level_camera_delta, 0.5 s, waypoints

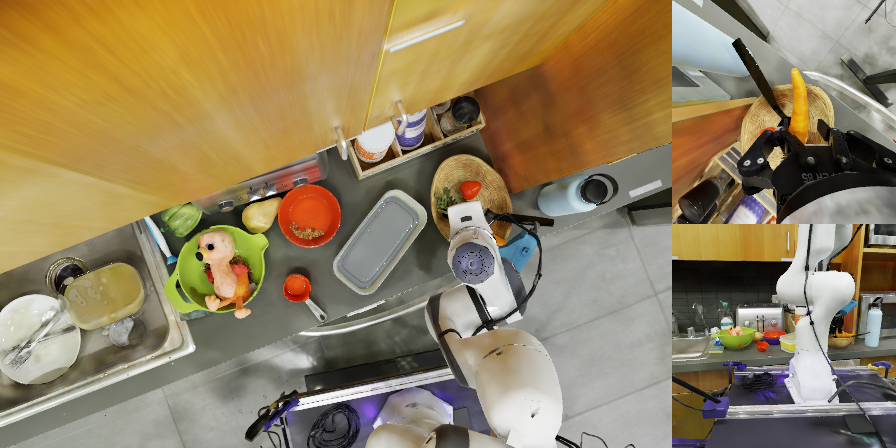R 303 1374 41, 21 96 20, -51 28 -81, 56. Camera 1446, 0 100 4, 100 0 0

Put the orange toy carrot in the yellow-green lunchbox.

R505505505500500500499
